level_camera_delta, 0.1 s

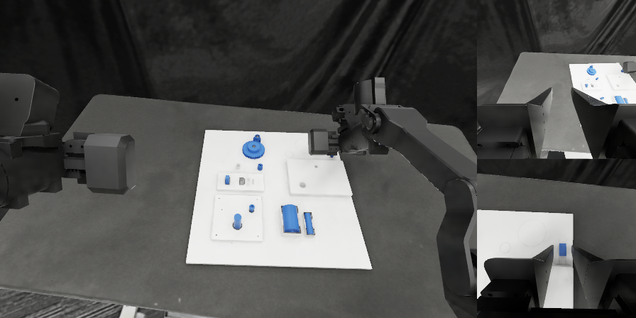R 272 503 445, -1 85 53, 100 0 2, 29. L -198 263 223, 6 63 77, 100 -1 -7, 30. Camera 547, 2 78 62, 100 -2 0

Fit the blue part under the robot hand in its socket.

R500507500500500500501 L500500500500500500499
